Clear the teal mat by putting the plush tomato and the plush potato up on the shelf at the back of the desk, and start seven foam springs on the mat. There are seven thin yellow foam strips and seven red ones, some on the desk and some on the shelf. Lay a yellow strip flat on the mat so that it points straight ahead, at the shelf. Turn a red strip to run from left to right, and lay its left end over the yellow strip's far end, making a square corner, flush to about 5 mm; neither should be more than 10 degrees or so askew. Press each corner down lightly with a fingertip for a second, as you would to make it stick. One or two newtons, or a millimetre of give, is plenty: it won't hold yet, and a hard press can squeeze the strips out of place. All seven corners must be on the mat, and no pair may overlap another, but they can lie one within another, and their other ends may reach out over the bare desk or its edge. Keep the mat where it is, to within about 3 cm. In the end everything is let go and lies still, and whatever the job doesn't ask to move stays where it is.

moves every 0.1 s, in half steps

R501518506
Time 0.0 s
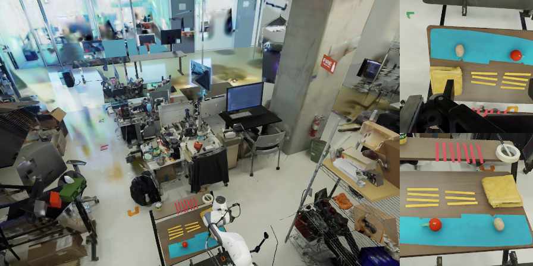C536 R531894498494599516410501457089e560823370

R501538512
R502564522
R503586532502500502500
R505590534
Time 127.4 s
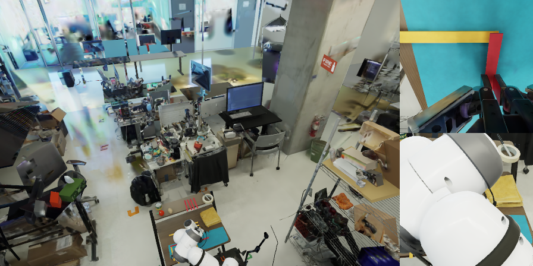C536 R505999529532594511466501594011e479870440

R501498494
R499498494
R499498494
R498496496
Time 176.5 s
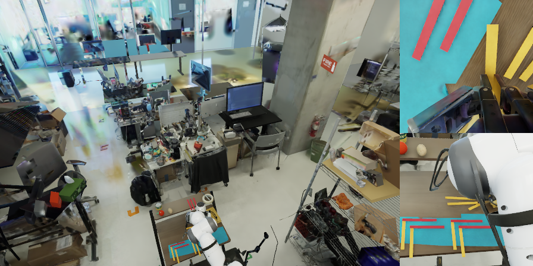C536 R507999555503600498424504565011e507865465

R564462435503442508490
R562462437503440508490
R562462439503440508490
R562460439505440508490
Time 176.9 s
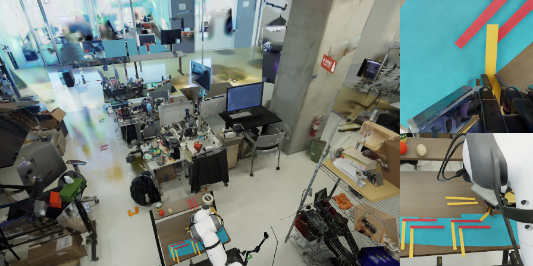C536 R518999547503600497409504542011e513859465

R564460441505442508490
R564462441505442508490
R565462443505442508490
R565462443507442507490
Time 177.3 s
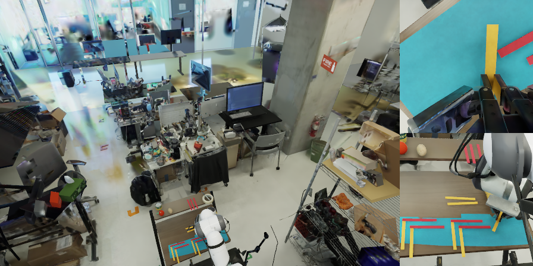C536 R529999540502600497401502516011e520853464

R565464445507442507490
R565464445507440505490
R565468447507440505490
R565470447507440505490e578448476
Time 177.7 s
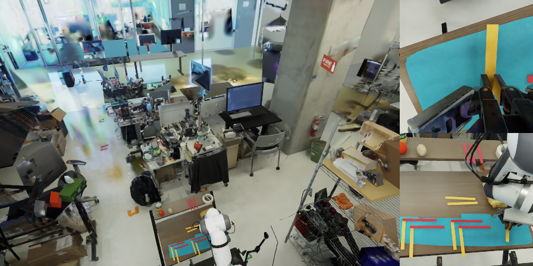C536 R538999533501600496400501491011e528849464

R563480449509452505490
R560486454508462503490
R552490462508472503490
R534496474508480501490
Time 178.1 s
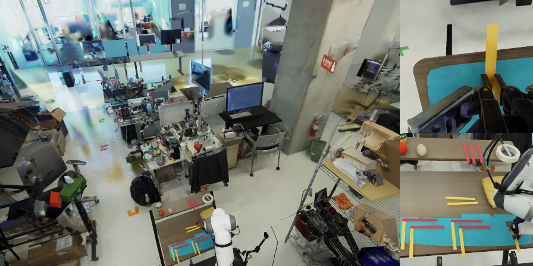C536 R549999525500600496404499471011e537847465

R519500486508488501490
R510502495508492501490
R506504501508494501490
R507508505508494501490
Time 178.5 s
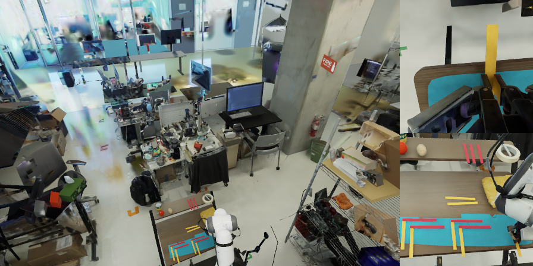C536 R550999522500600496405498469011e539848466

R507508507510496501490
R507502511510496501490
R505500512508496499490
R505498514508496499490
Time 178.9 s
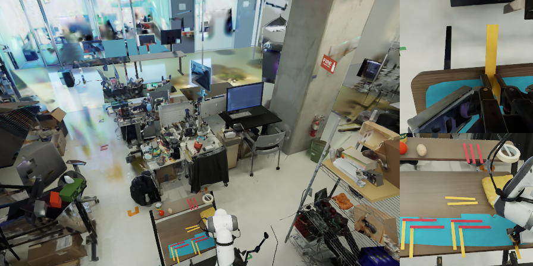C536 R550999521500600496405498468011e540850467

R504498516508496499490
R504498518510496499490
R504496520510496501490
R504494520508496501490
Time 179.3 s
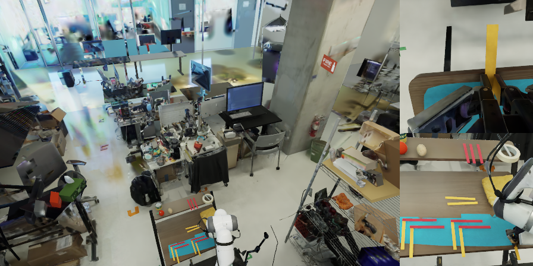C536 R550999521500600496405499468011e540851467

R506490519508496501490
R506488519508498501490
R506488519508498501490
R506488519508498499490
